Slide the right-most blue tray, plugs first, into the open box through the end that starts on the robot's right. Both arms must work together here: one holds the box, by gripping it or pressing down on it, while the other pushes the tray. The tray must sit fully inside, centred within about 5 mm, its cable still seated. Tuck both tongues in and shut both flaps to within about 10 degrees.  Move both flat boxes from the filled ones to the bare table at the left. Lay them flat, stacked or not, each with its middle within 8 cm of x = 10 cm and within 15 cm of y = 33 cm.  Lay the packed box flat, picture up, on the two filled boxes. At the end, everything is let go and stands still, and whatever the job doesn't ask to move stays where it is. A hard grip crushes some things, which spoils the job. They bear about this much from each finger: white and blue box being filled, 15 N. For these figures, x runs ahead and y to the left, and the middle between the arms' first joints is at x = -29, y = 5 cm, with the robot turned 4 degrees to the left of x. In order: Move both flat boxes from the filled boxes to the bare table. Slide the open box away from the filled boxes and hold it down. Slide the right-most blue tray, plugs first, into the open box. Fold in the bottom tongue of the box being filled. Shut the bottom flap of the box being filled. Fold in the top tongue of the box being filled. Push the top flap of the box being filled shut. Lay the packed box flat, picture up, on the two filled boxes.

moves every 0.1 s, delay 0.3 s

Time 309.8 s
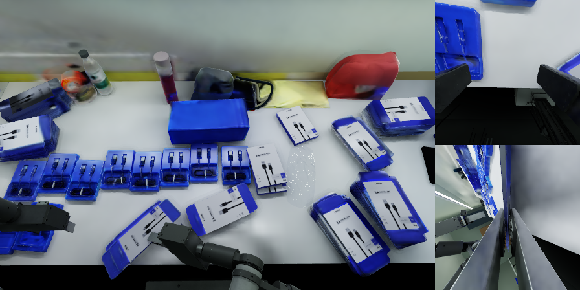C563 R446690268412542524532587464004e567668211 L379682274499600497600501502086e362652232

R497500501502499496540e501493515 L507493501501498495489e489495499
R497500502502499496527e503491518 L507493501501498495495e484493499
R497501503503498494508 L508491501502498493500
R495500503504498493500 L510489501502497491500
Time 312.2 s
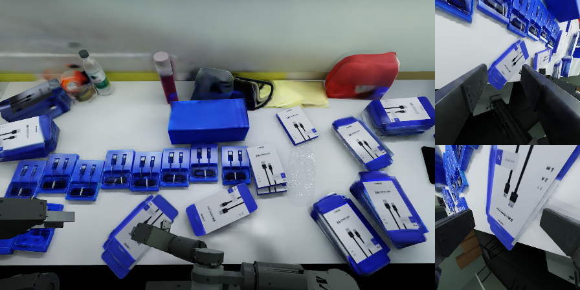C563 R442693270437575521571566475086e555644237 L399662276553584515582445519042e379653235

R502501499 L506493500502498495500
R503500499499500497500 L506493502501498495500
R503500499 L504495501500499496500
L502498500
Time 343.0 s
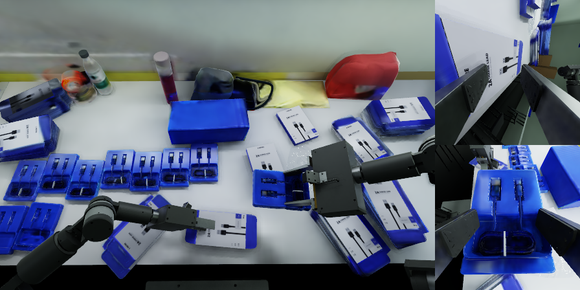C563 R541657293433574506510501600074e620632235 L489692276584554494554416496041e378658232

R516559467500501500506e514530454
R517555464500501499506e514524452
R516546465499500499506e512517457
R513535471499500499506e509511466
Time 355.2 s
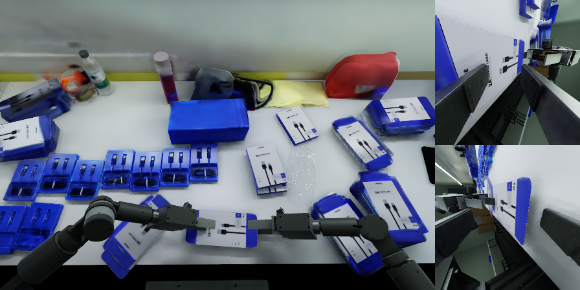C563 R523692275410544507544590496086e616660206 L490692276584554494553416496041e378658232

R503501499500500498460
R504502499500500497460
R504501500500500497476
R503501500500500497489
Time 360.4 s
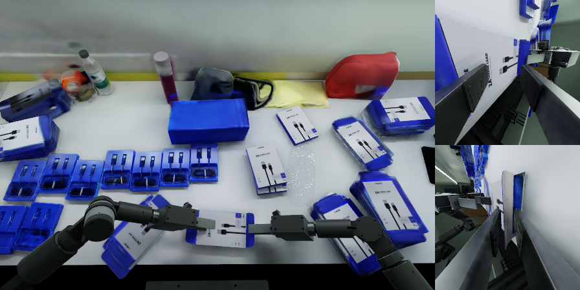C563 R521695274412547506547588495015e615660207 L490692276584554494553416496041e378658232

R511501499
R511500499
R508498499
R506495500
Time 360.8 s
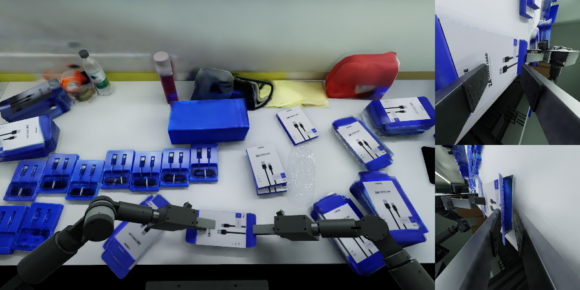C563 R525696274415551507551586496015e618658207 L490692276584554494553416496041e378658232

R502493500500500500485
R499491500500500500485
R496495500
R495501501
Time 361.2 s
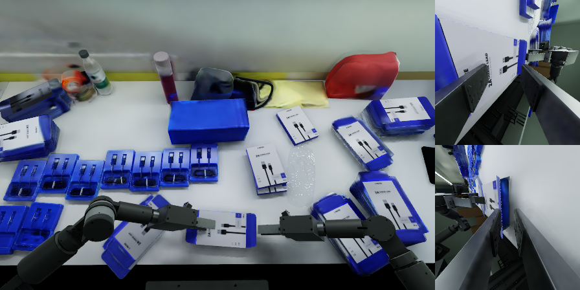C563 R528695273415551506551586495000e619658206 L490692276584554494553416496041e378658232

R494504501
R492505500
R492506501500500498500
R493507501500500496500
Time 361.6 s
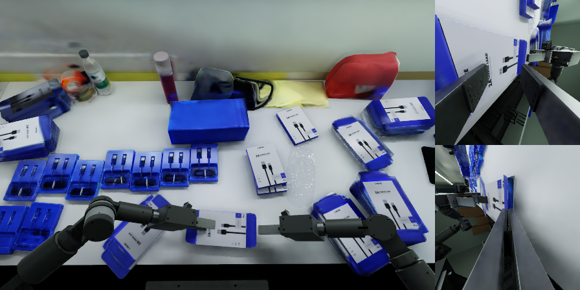C563 R526694273415552506551586495000e619657207 L490692276584554494553416496041e378658232

R494507500500500494500
R494507500500500493500
R495504501500500495500
R496502501
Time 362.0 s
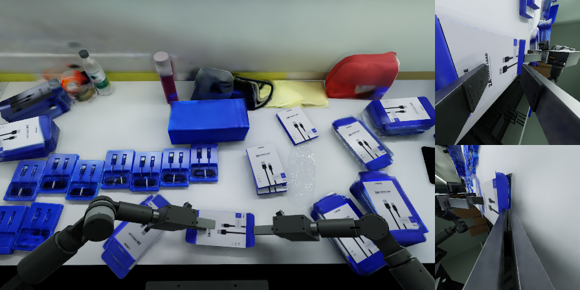C563 R524697273417555506555583495000e618658208 L490692276584554494553416496041e378658232

R498501501
hold
R503500499
R507499499500500501500
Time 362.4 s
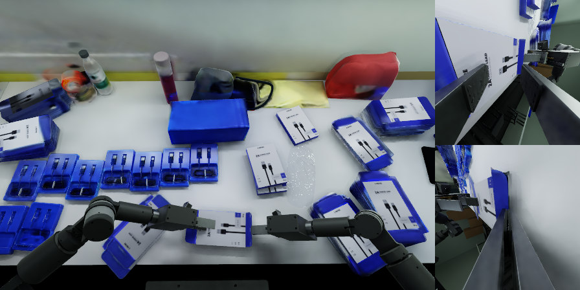C563 R522698274420560506560580495000e617657211 L490692276584554494553416496041e378658232

R503492500501500504500
R498486500501500506500
R488482501500500504500
R479479502
R486487501
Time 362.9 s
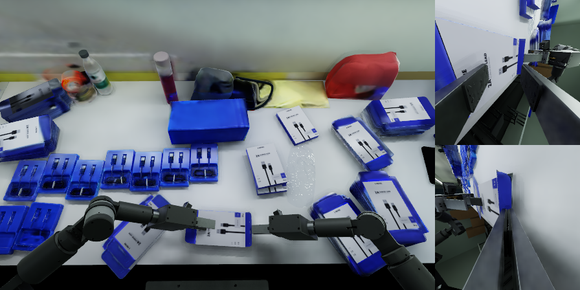C563 R522695274417556507555583495000e617657210 L490692276584554494554416496041e378658232

R496497501
hold
hold
hold
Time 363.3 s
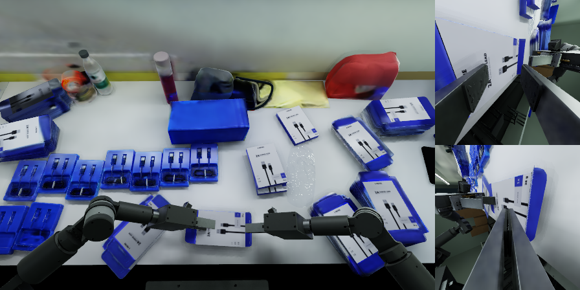C563 R517689274416554506554584495000e616657212 L490692276584554494554416496041e378658232

hold
R502510500500499496500e500498503
R507527501499499488500e498495511
R508529503499499487500e498494512
R505515502500499494500e499496506
R501503501
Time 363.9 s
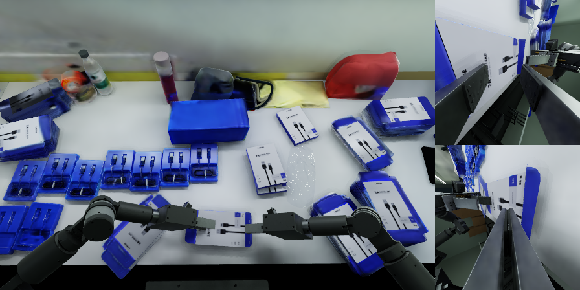C563 R518693274419559506558581495000e616656213 L490692276584554494554416496041e378658232

hold
hold
hold
R500501500
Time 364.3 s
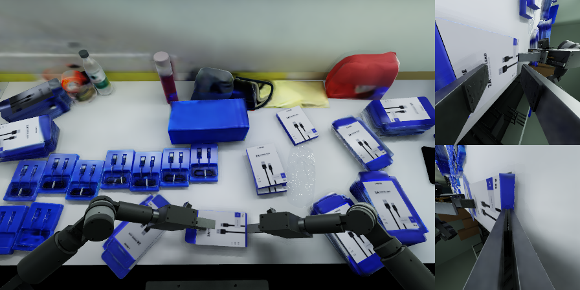C563 R520699275424565505565576495000e616655216 L490692276584554494554416496041e378658232

R500502500500500499500
R500502499
R500502500
R501502500500500499500
R500502500
R500503500500500499500
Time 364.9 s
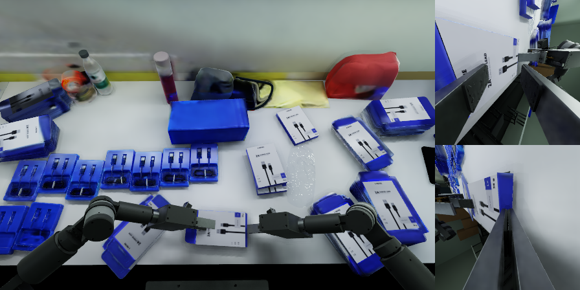C563 R520700275425566505566575495000e615655216 L490692276584554494554416496041e378658232

R500503500500500498500
R500503500
hold
R499501500
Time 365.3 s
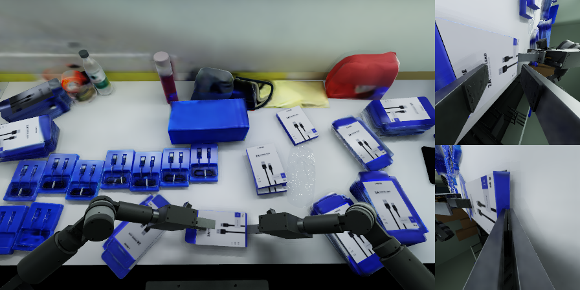C563 R520701275427568505568574495000e615655216 L490692276584554494553416496041e378658232

R498501500
R499501500
R499501500
R498501500
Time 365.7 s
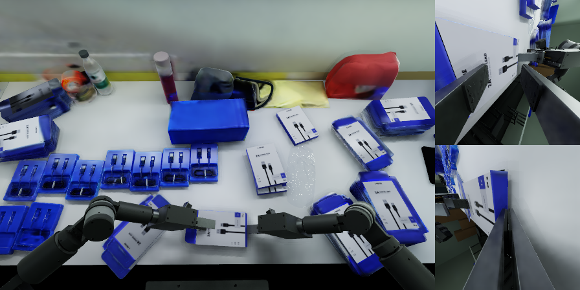C563 R520701274427568504568573495000e615655217 L490692276584554494554416496041e378658232

R498500500
R498500500
R497500501
R498500501
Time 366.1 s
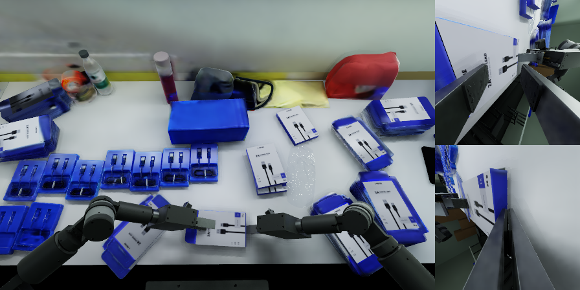C563 R519702274427568504568573495000e615655217 L490692276584554494553416496041e378658232

R500500500
hold
hold
hold
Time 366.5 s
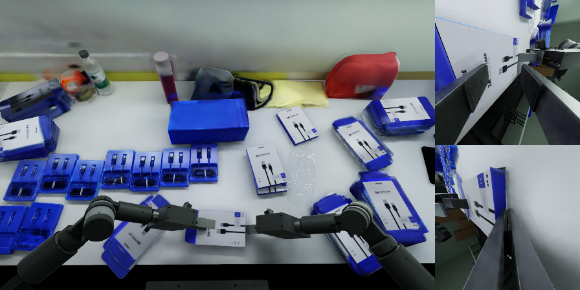C563 R519702274427568504568573495000e614655217 L490692276584554494554416496041e378658232

R503499501 L500499500
R507498500
R505494500500500502500 L500496499
R502491500500500504500 L500493499
R499488500500500504500 L498488501
R498485500500500504500 L496483501
R498483500500500505500 L491477501
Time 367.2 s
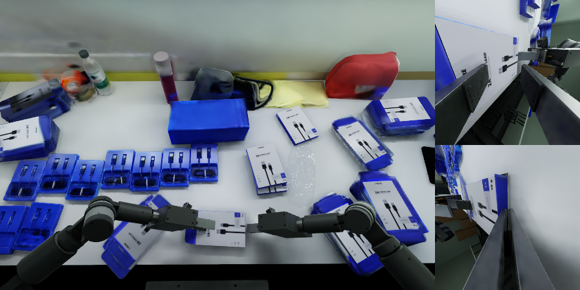C563 R519700275425566505566575495000e615655217 L489692276584554494554416496040e378658233

R498483500500500505500 L487473501
R498490499 L492483502
R499498499 L498495501
R500501500
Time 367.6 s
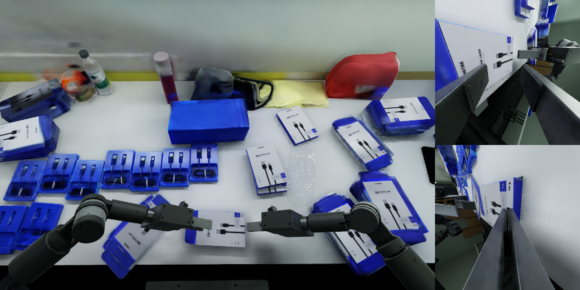C563 R519692275421560505560580495000e616655216 L486683275584555493554416496040e375656234

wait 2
R489504501501500502500e493504500
R467512502501500506500e479513500
R462513500500500507500e475514500
R480506498499500503500e487507500
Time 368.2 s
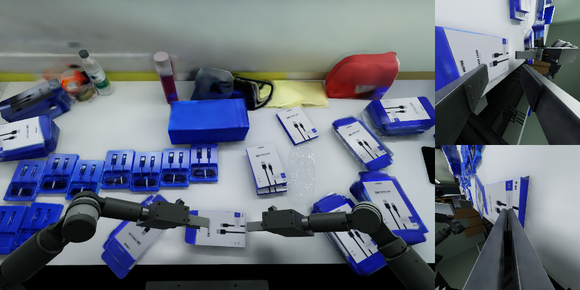C563 R518692275420560505560580496000e615655215 L485681276584554494554416496040e374655235

R495501499
hold
hold
hold
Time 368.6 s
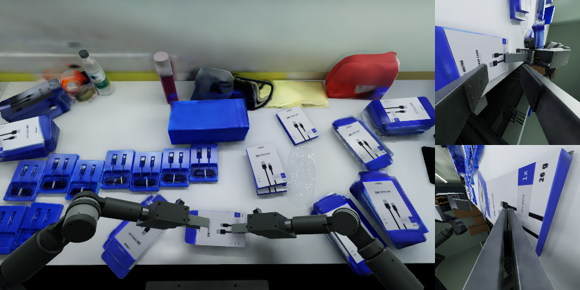C563 R507696275416555505554584496000e609659215 L485681276584554494554416496040e374655235

hold
R500501500
hold
R500502500
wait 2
R500502500
R500502500
R500502500
R500502500
R500500500
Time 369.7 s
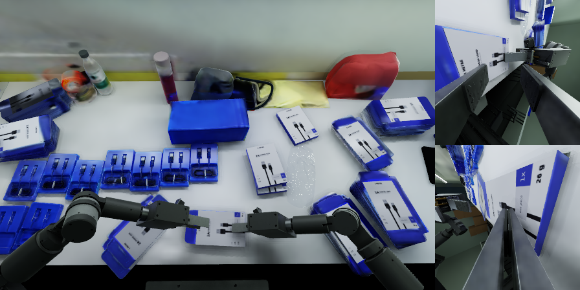C563 R507696275416555505554584496000e609659215 L485681276584554494554416496040e374655235

hold
hold
hold
hold
R500501500
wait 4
L489508501e493501497
L464525503e476506486
L445537503500498501500e465508476
L454530500e470506479
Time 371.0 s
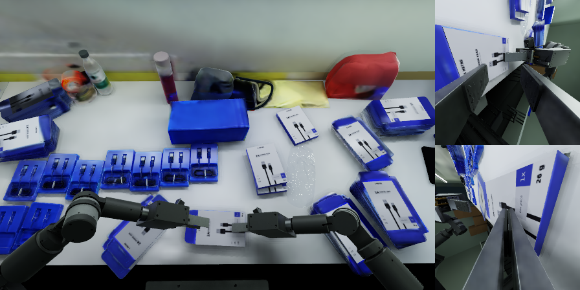C563 R507696275416554505554584496000e609659215 L484682276584554494554416495040e371656233

L480513499e487502490
L496503500
hold
hold
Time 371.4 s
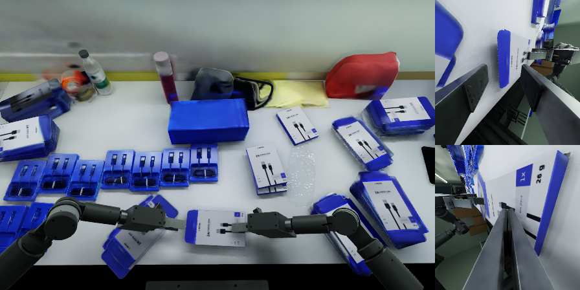C563 R507696275416554505554584496000e609659215 L467694276583556494556417497041e363658227

hold
L503504502500499502500
L506508504500499504500
L510507502
L511505501
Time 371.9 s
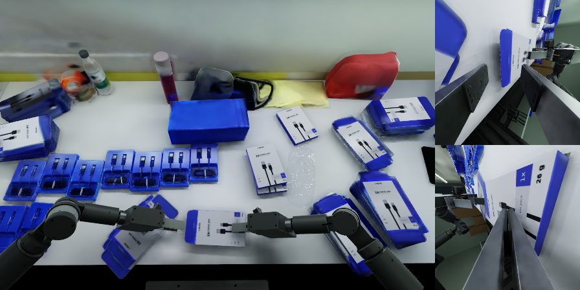C563 R507696275416554505554584496000e609659215 L467694277583556495556417497041e363658227

L511503500
L511501499
L510500499
L509500500
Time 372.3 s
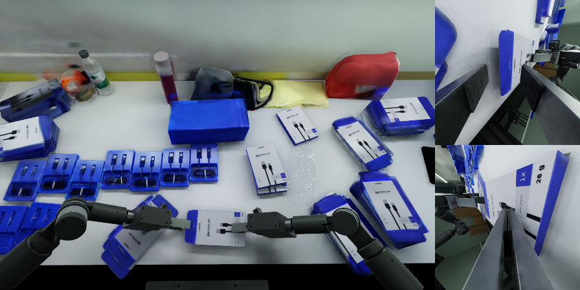C563 R507696275416554505554584496000e609659215 L472697277581558495558418497040e366658229

L506498500500500496500
L504496500500500492500
L503496500500499493466
L502498499499499496466
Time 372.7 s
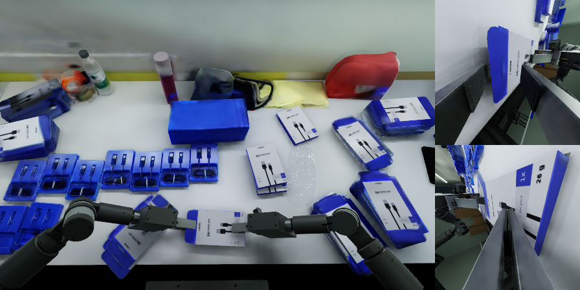C563 R507696275416554505554584496000e609659215 L475696278583556495556417496040e368659229

L502498500499500496488
L502496500500500494500
L502496500500500494500
L503496499499500495500
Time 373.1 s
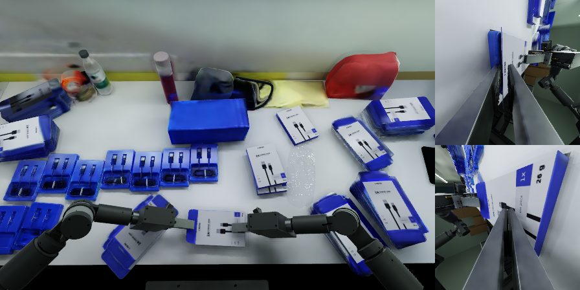C563 R507696275416554505554584496000e609659215 L476695277586550496550413497006e369660227

L503496500
L503497500
L502499500
hold
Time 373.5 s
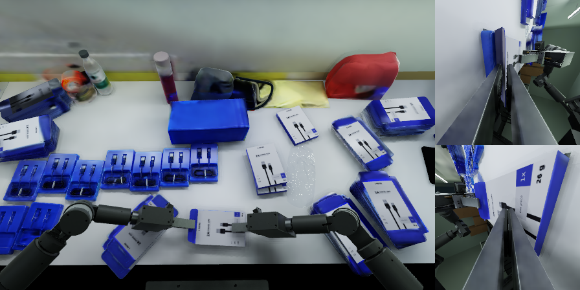C563 R507696275416554505554584496000e609659215 L477694277590544495544410498004e369661225

L500499500500500500511
L500499500500500500511
hold
hold
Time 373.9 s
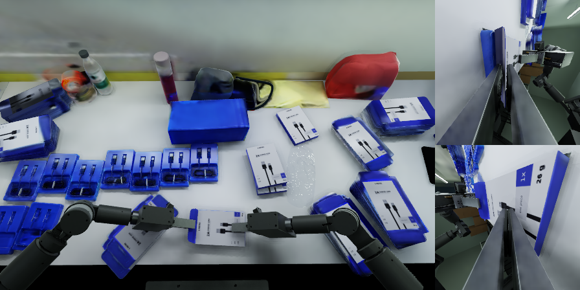C563 R507696275416554505554584496000e609659215 L477694277590543495543410498008e370661225

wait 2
L497503500500500503500
L494506500500500506500
L492506500501500507500
L491506501501500507500
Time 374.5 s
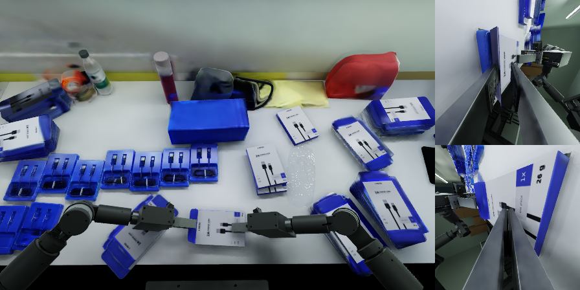C563 R507696275416554505554584496000e609659215 L477693277590543496543410498015e369661226

L490504501501500504500
L488501501
L488501500
L489500501
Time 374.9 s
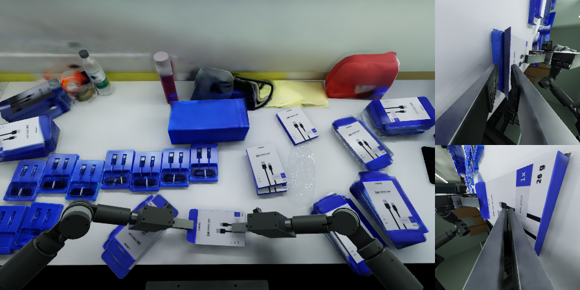C563 R507696275416554505554584496000e609659215 L474696277586551496551414498015e367660227

L492498501
L494495500
L498493500500500500486
L501491500500500500485
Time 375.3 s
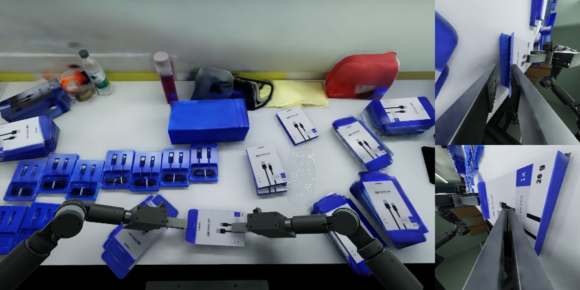C563 R507696275416554505554584496000e609659215 L469696278585552496552415497015e364659226

L503496500
L505501500
L507504500
L508505500
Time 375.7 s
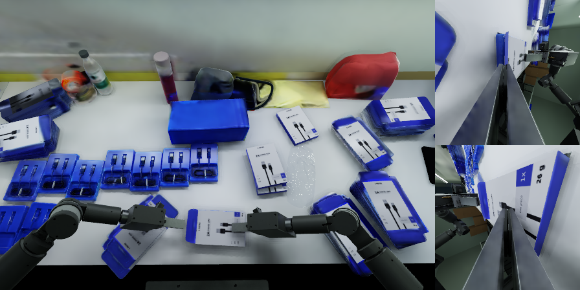C563 R507696275416554505554584496000e609659215 L469693277586552496551414497000e364659226

L508506500500500502500
L507506499500500504500
L506506499500500505500
L505507500500500507500
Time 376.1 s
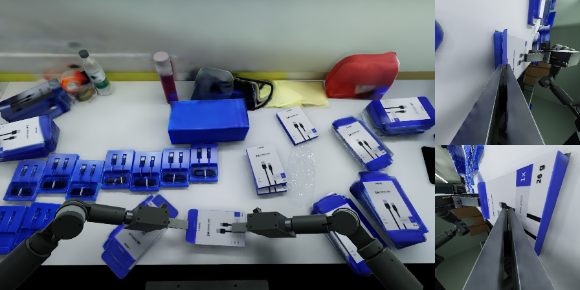C563 R507696275416554505554584496000e609659215 L472695277585553496553415497000e366659227

L505505500501500505500
L504502501501501503500
L502500501
hold
